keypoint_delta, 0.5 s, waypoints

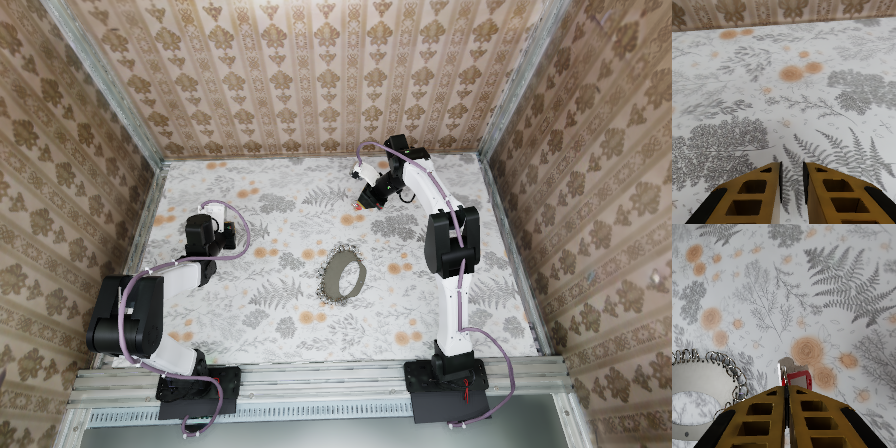R 63 845 607, -61 79 8, 39 21 90, 2. L -331 881 552, 1 53 85, 100 1 -2, 14. Camera 973, -1 85 53, 100 1 0

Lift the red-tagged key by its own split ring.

R538474493495488556489474549 L573474535512548456521555455
